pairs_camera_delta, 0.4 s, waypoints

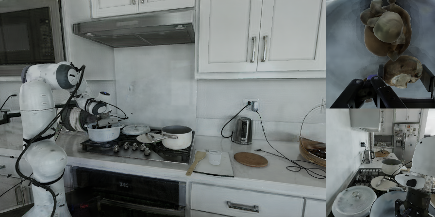R -468 200 1280, -21 88 42, -77 11 -63, 54. Camera 476, -1 -99 -16

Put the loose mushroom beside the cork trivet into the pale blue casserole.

position x=+1 y=-1 z=+0 rotation rx=-0.1 ry=+0.3 rz=+0.2 grip=-1
